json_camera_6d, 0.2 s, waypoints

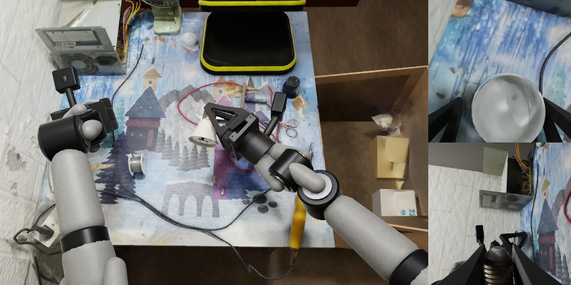R -4 -58 665, -72 -61 34, 15 34 93, 25. L -272 -59 779, -14 -23 96, 96 -28 7, 71. Camera 711, -2 -41 -91
{"right": {"position": [-0.004, -0.058, 0.665], "rotation": [0.681, -0.716, 0.151, 0.151, 0.339, 0.929], "gripper": 0.025}, "left": {"position": [-0.272, -0.059, 0.779], "rotation": [-0.252, -0.933, -0.258, 0.958, -0.278, 0.070], "gripper": 0.071}}

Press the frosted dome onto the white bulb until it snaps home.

{"right": {"position": [-0.005, -0.059, 0.666], "rotation": [0.682, -0.715, 0.151, 0.151, 0.340, 0.928], "gripper": 0.000}, "left": {"position": [-0.270, -0.056, 0.780], "rotation": [-0.216, -0.906, -0.365, 0.956, -0.272, 0.110], "gripper": 0.072}}
